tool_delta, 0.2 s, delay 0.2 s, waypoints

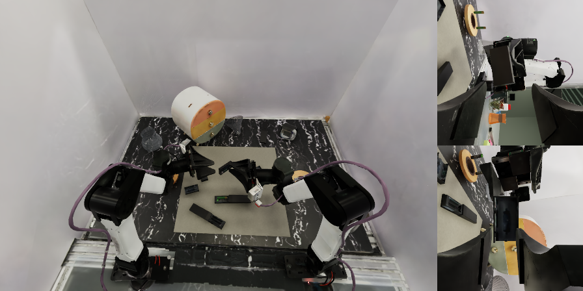R 34 652 398, -100 0 4, 1 -98 18, 33. L -49 639 406, 96 -1 27, -1 -100 -1, 60. Camera 817, -2 78 62, 100 3 0

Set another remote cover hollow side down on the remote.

R505512504501510484485 L500500500501499501499
